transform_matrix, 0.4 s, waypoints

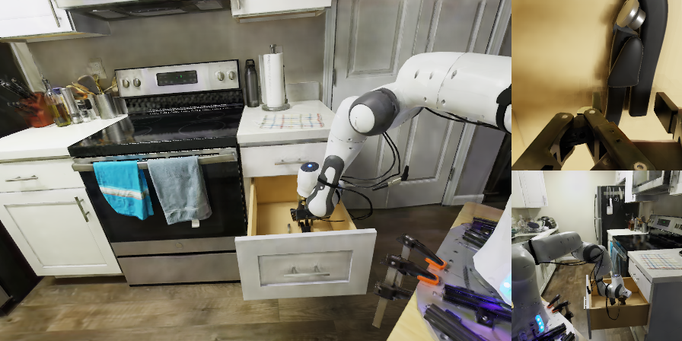R 635 -147 -419, 17 -16 -97, 68 73 0, 55. Camera 68 607 326, 69 -58 -44, -67 -74 -7
matrix: -0.711 0.682 0.170 0.635 0.664 0.731 -0.158 -0.147 -0.232 0.000 -0.973 -0.419; gripper: 0.055

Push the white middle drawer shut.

matrix: -0.711 0.682 0.171 0.630 0.664 0.731 -0.158 -0.142 -0.232 0.001 -0.973 -0.378; gripper: 0.056
